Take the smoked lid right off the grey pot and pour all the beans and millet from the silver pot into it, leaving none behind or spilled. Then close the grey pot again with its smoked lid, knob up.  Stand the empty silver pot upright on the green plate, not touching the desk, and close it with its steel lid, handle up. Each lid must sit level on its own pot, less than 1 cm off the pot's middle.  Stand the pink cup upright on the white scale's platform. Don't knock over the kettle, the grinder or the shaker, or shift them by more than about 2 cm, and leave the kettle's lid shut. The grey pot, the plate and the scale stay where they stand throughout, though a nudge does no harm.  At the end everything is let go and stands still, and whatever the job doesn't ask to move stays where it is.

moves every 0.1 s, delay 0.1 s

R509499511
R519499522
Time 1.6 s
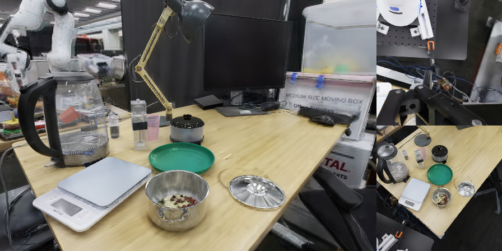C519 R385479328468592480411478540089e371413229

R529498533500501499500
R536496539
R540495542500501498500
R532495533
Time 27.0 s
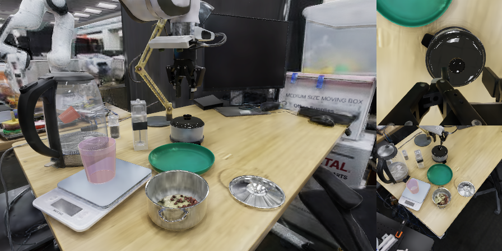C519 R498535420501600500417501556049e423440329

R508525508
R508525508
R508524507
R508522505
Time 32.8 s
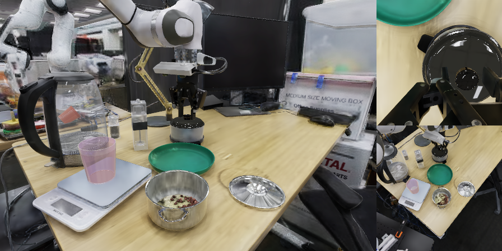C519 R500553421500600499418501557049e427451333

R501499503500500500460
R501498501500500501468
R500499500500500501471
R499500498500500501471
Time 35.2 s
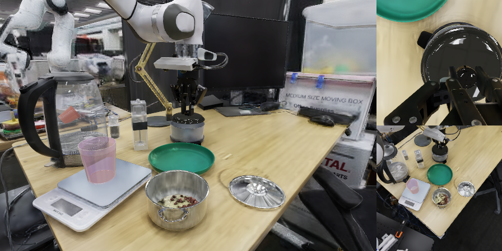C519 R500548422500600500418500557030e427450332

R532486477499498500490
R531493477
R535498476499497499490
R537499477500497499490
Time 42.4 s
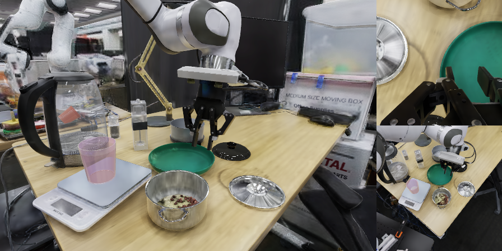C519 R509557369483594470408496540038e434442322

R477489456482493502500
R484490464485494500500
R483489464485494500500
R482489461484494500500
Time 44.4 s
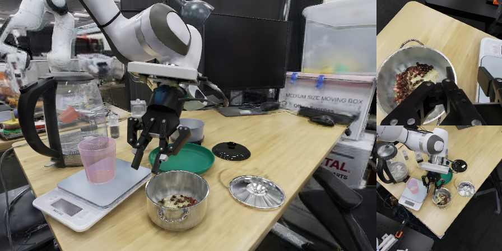C519 R480553334477571434404494527038e422429320

R510493494497498493500
R512494496497498493500
R513494497497498493500
R513494498497498493500
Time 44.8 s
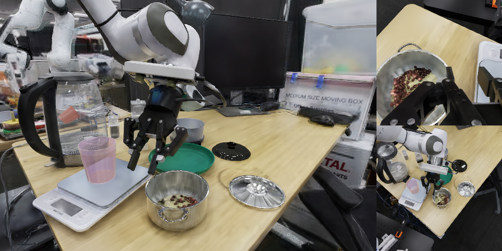C519 R478552333477571433404493526038e422428319

R514494498497498493500
R511494499498499494500
R507496500499500496500
R504498500
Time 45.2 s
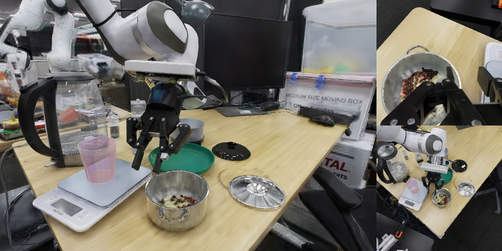C519 R481551332482571432403500525038e421428319

hold
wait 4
R500510500
R500517500
R499522499
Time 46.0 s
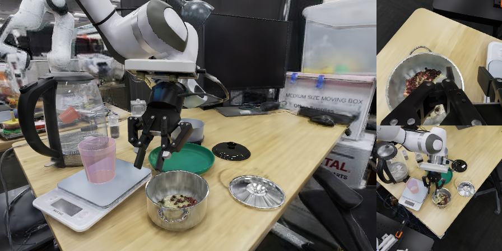C519 R482551332483571432403501525038e421428319

R499524499
R499523500
R500520501
R500517502
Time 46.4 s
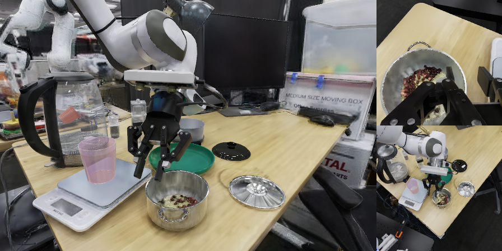C519 R482557331483571431403501525038e422430321

R500515503
R500514504
R500514504
R500512504
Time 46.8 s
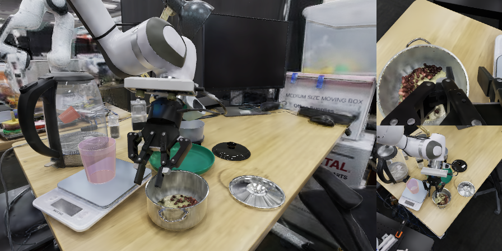C519 R482559331484571431403501524038e422431322

R499511505
R499509505
R499508505
R500507505
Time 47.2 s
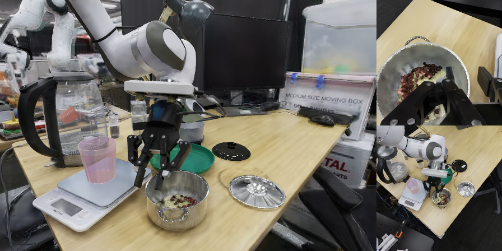C519 R482560331484571431403501524038e423432322

R500507505
R500506505
R501505504
R501503503500501502462
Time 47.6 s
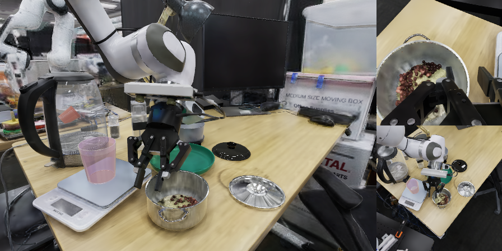C519 R482561331484570431403501524038e423433323

R500501502500501502462
R498499501500501502463
R497498500500501501479
R497497500500500501491
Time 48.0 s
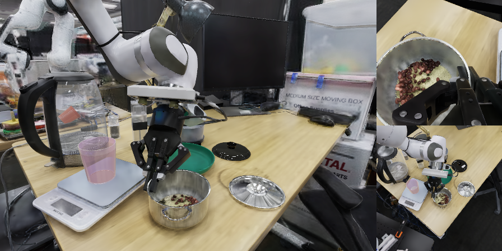C519 R483563332483570431403501525009e424434323

R497497499500500501492
R498497499500500501492
R499497499
R499497499
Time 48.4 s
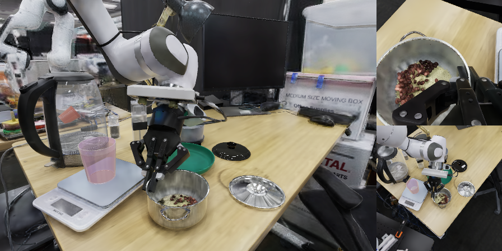C519 R482563332482570431403500526009e424434323

R500498500
R500498500
R500498500
R500498500
R500498500
hold
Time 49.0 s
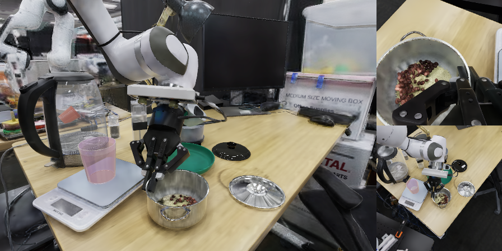C519 R482562332482570431403500525009e424434323

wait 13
R499488499
R499476499
R501455502502497499492
R503438505504495499492
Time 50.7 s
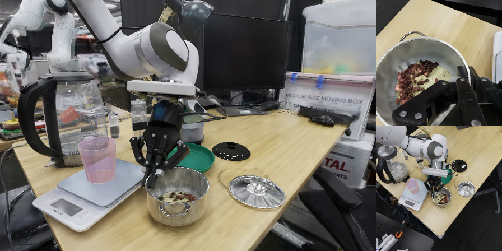C519 R482559332481570431403500526009e423432322

R507432515508489498492
R511432523511484497492
R516447530512481496492
R519463534512481496492
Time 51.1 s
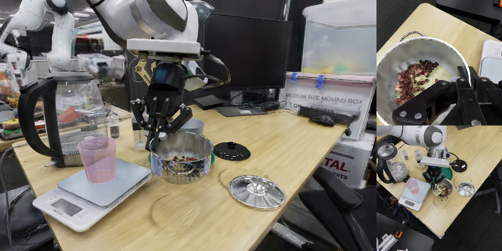C519 R484541338486577437402497518009e418423315

R520479535511482496492
R524492538510482496492
R526499541510482496492
R527501542509482496492
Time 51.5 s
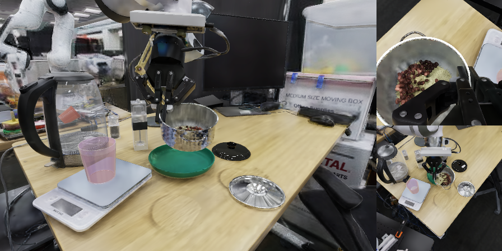C519 R488533350497586449400497501009e414418310

R527501546510482497492
R527501549510482498492
R526503549510484499492
R522505552511484500492
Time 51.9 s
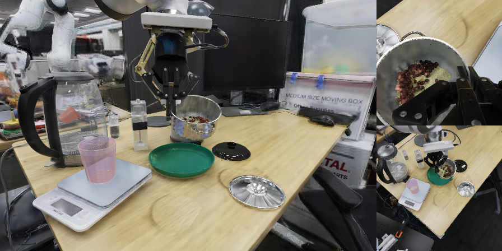C519 R491532360504591458401498486009e414418311

R518508555512484501492
R514509554512485502492
R508509556512485503492
R505509557512485504492
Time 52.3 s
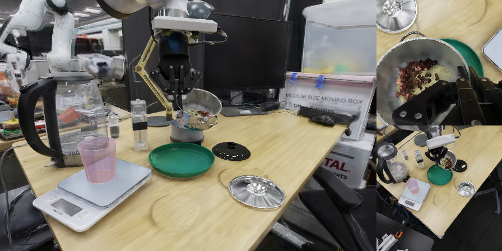C519 R494532373509595469405499470009e415419312

R503509556512486504492
R500509556512485505492
R498509557512485506492
R497508554511485506492
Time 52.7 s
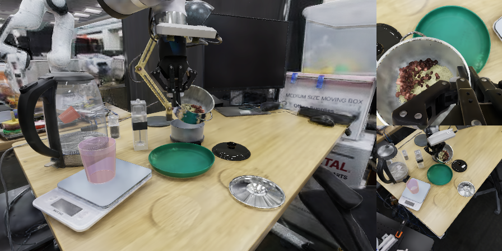C519 R492533387508598482410499456009e417421313

R494508554511485506492
R492508555512485507492
R491508553512486507492
R489508553511487507492
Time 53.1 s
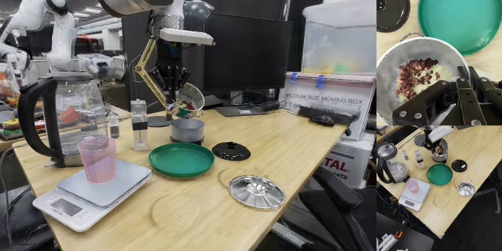C519 R487534399503600492418498443009e418423315

R489508552510488506492
R489507550509489506492
R492507545508491505492
R494507539506494504492
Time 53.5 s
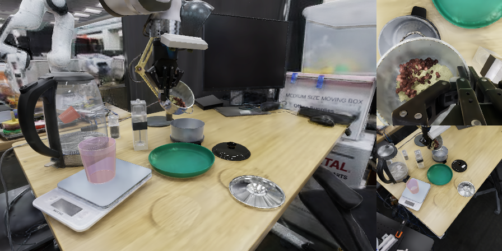C519 R481535411497600500426498433009e420426317

R497507533504496503492
R498506529503498502492
R499506526503499502492
R499505523502499502492
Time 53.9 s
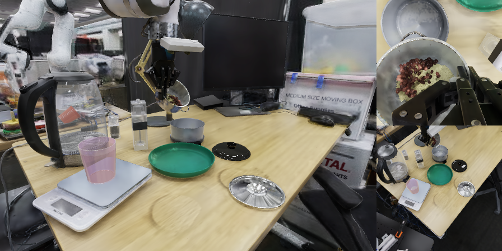C519 R479535418496600504429499430009e421429320

R498505521
R498505520
R498505521
R498505520502500502492
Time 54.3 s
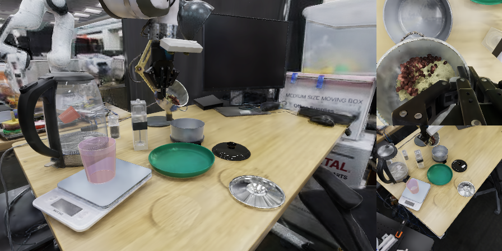C519 R478535421495600504430499429009e422430321

R499505518
R500505515
R502505512
R502505512
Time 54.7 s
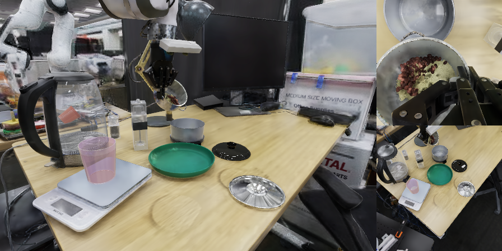C519 R477535423494600505430499429009e422431322

R502504512
R502504512
R502504510
R502503508
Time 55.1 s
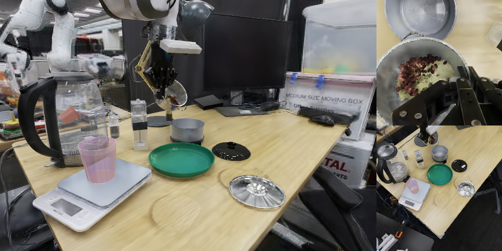C519 R477536424494600505430499429009e422432322

R502502504
hold
R500498499
R500497498
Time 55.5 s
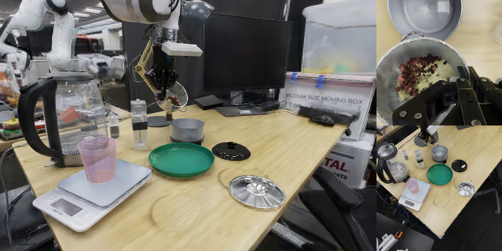C519 R478537426493600506430500429009e423434324

R499498498
R499498497
R499499497
R499499497
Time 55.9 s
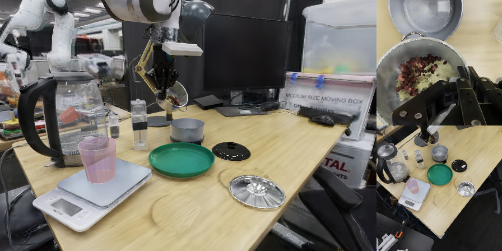C519 R478537426493600506430499429009e423434324

R499499498
R498499498
R498499498
R499499498
R499499497
R499499497
R499500497
R500500498
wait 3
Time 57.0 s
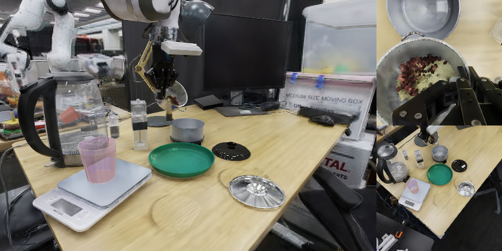C519 R477537425493600506429499429009e423433323

hold
R503501499504500504492
R505501498509499508492
R507502496514499513492
R509503494517498516492
R509503493517498516492
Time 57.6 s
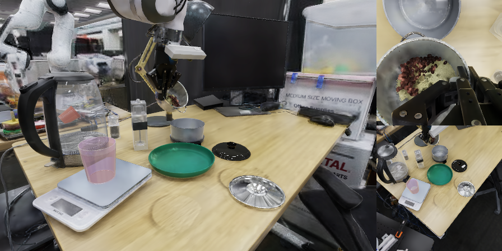C519 R478537425484598514429498430009e426433320

R508504494517498515492
R506504497516498514492
R504505500515499512492
R505506502514499511492
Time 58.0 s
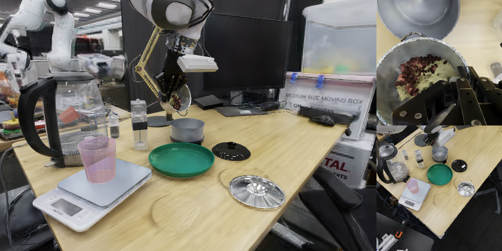C519 R481537420468590530429498430009e434433313

R505508504514499511492
R506509504514498511492
R507509503514498512492
R507509502514498512492
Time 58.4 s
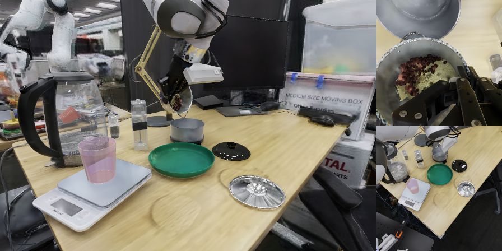C519 R482538419460583539429498430009e438434310

R507507502514498512492
R508505504514499512492
R508504505514499512492
R509503506515499512492
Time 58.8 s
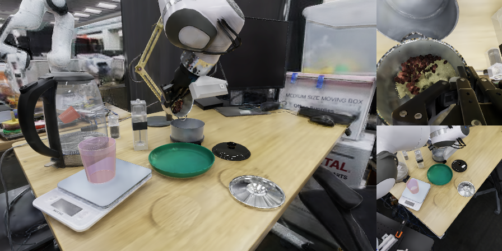C519 R483540416450572548429498430009e444438306

R510502506515499513492
R512502506515499513492
R513502506516499513492
R513502506516499512492
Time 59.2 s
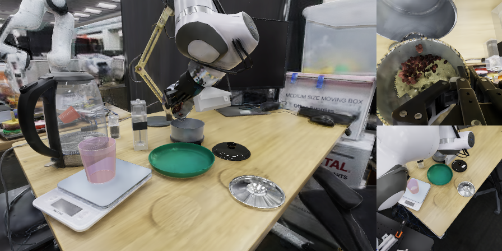C519 R484541415443562554429497429009e449442303

R513503506516500512492
R512503506516500512492
R512502505516500513492
R513503505517500513492
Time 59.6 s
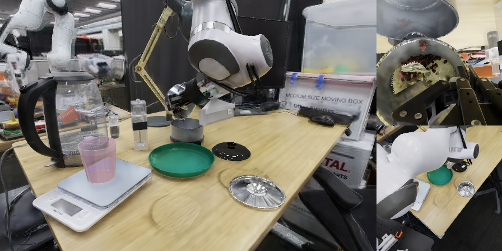C519 R486541413436547561430497429009e455450299

R514503504517500513492
R513503505514501510492
R512504505513501509492
R512503505513501510492
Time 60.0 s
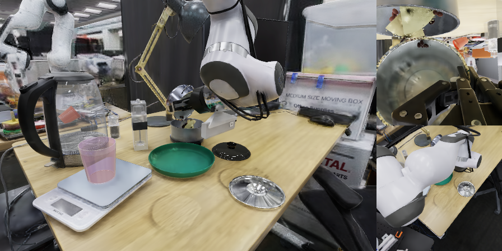C519 R487542412432535565430497428009e459457297

R509502506511501507492
R509502506509501505492
R508502506507501503492
R506501506506500502492
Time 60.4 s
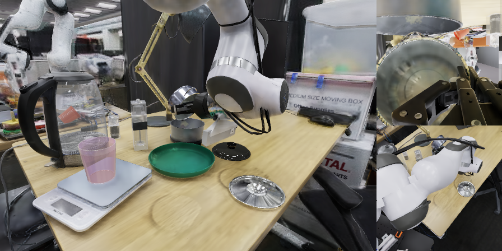C519 R489542412430527567430497428009e461462296

R505501506505500501492
R505502505505501501492
R504503505504501501492
R503504503503501501492
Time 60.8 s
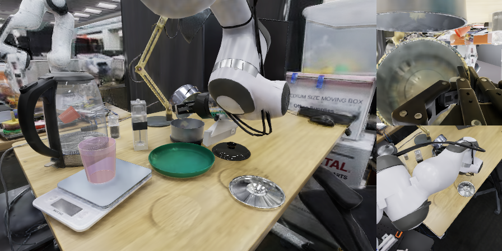C519 R489542413430524567430498428009e461464296

R502503502
R501500501
hold
R499497499
